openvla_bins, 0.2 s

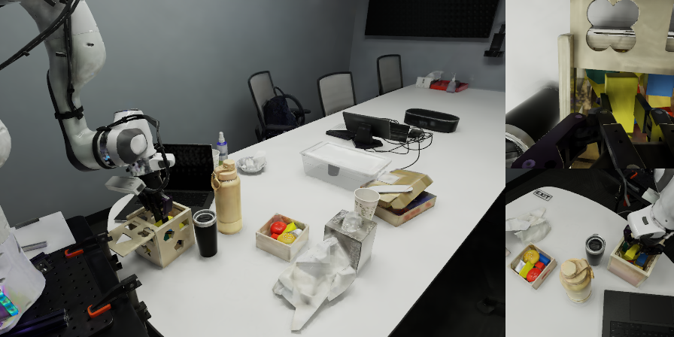R -283 160 924, 16 92 36, -83 -7 55, 29. Camera 675, -2 -89 -45

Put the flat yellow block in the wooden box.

129 131 128 128 129 128 1
